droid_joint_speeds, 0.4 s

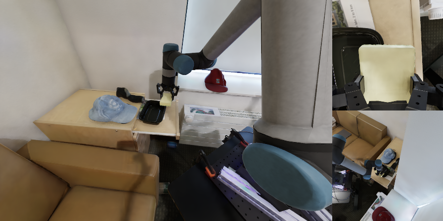R joints -189 -59 112 -143 -90 35, 572 48 94, 0 0 -100, -69 -72 0, 54. Camera 73 411 500, 62 -45 -64, -55 -83 5

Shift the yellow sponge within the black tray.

[0.07, -0.01, -0.10, 0.10, 0.00, 0.09, 0.83]
